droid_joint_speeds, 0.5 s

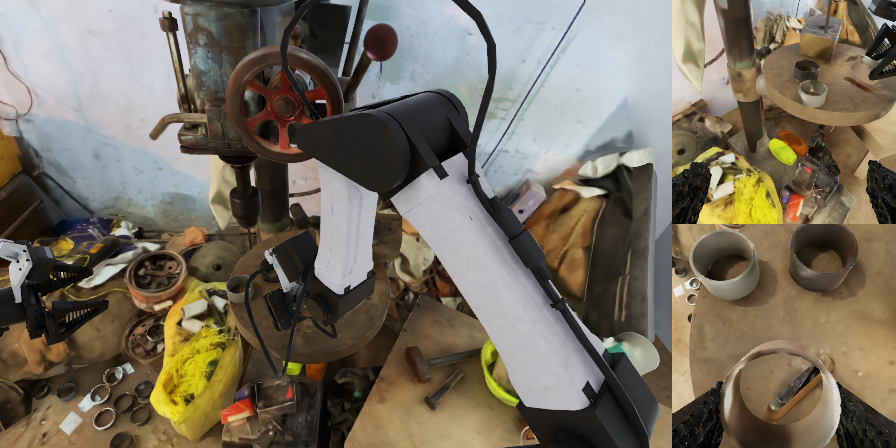R joints 36 146 55 41 5 5, 372 12 57, 57 30 -77, 48 -87 2, 61. L joints 40 149 75 -29 71 103, 361 335 131, 55 -78 -31, -82 -58 1, 94. Camera -80 -4 623, 77 -12 -63, -11 -99 6

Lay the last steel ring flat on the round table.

[-0.01, 0.27, 0.35, 0.01, 0.00, 0.02, 0.55, 0.00, 0.00, 0.00, 0.00, 0.00, 0.00, 0.00]
